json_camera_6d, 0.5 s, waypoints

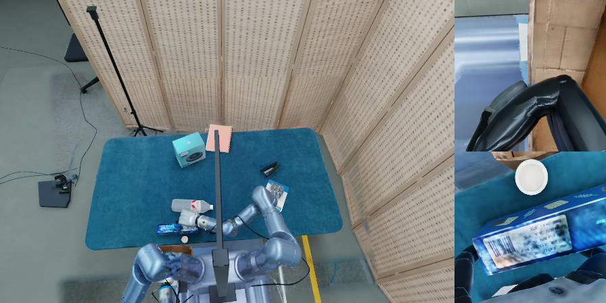R -194 375 1364, 1 47 88, -97 -22 13, 105, tips 10 68 137, 5 159 139, -8 82 87, -26 81 81, -40 82 67. L -289 602 1290, 11 52 85, -8 -85 53, 3, tips 11 104 97, 31 109 128, 33 87 88, 41 86 64, 54 83 52. Camera 1378, 1 -55 -84
{"right": {"position": [-0.194, 0.375, 1.364], "rotation": [-0.260, 0.853, -0.453, -0.966, -0.224, 0.133], "gripper": 0.105, "thumb": [0.010, 0.068, 0.137], "index": [0.005, 0.159, 0.139], "middle": [-0.008, 0.082, 0.087], "ring": [-0.026, 0.081, 0.081], "little": [-0.040, 0.082, 0.067]}, "left": {"position": [-0.289, 0.602, 1.290], "rotation": [-0.991, 0.122, 0.052, -0.077, -0.846, 0.528], "gripper": 0.003, "thumb": [0.011, 0.104, 0.097], "index": [0.031, 0.109, 0.128], "middle": [0.033, 0.087, 0.088], "ring": [0.041, 0.086, 0.064], "little": [0.054, 0.083, 0.052]}}

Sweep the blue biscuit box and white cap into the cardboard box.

{"right": {"position": [-0.202, 0.385, 1.361], "rotation": [-0.262, 0.838, -0.479, -0.965, -0.225, 0.133], "gripper": 0.105, "thumb": [0.010, 0.068, 0.137], "index": [0.005, 0.159, 0.139], "middle": [-0.008, 0.082, 0.087], "ring": [-0.026, 0.081, 0.081], "little": [-0.040, 0.082, 0.067]}, "left": {"position": [-0.289, 0.602, 1.290], "rotation": [-0.991, 0.121, 0.052, -0.076, -0.846, 0.527], "gripper": 0.000, "thumb": [0.011, 0.104, 0.097], "index": [0.031, 0.109, 0.128], "middle": [0.033, 0.087, 0.088], "ring": [0.041, 0.086, 0.064], "little": [0.054, 0.083, 0.052]}}
